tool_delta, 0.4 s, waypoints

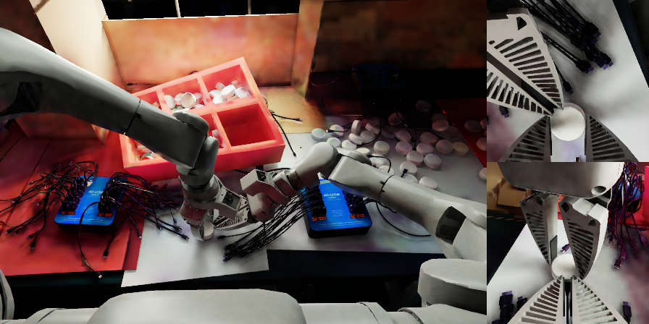R -82 770 436, -79 59 -16, -20 1 98, 8. L -120 771 427, -6 100 7, -35 4 -94, 48. Camera 801, -2 76 65, 100 2 0

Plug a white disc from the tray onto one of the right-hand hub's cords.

R500500498500500500513 L502498499501501500489
